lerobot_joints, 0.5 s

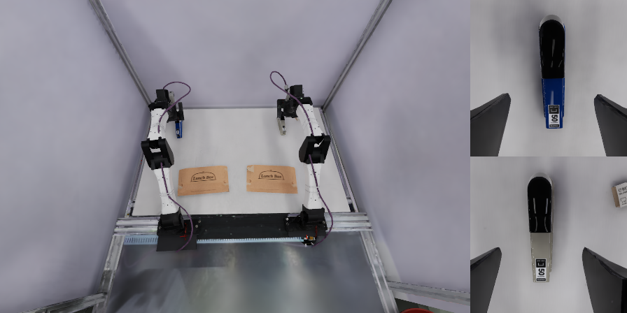R joints 1 144 142 -51 2 0, 602 -286 104, 60 1 -80, 2 -100 0, 84. L joints 6 143 139 -49 1 0, 595 377 100, 59 6 -80, 11 -99 0, 84. Camera -140 39 951, 49 -1 -87, -3 -100 0
{"right_j1.pos": 1.3, "right_j2.pos": 144.2, "right_j3.pos": 142.4, "right_j4.pos": -50.8, "right_j5.pos": 1.5, "right_j6.pos": 0.4, "right_grip.pos": 91, "left_j1.pos": 5.9, "left_j2.pos": 142.9, "left_j3.pos": 138.6, "left_j4.pos": -48.8, "left_j5.pos": 0.5, "left_j6.pos": -0.2, "left_grip.pos": 92}

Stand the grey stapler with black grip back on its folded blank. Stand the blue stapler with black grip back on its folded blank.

{"right_j1.pos": 1.1, "right_j2.pos": 144.1, "right_j3.pos": 142.1, "right_j4.pos": -50.8, "right_j5.pos": 1.1, "right_j6.pos": 0.4, "right_grip.pos": 92, "left_j1.pos": 6.0, "left_j2.pos": 142.0, "left_j3.pos": 137.1, "left_j4.pos": -48.1, "left_j5.pos": 1.0, "left_j6.pos": 0.5, "left_grip.pos": 92}
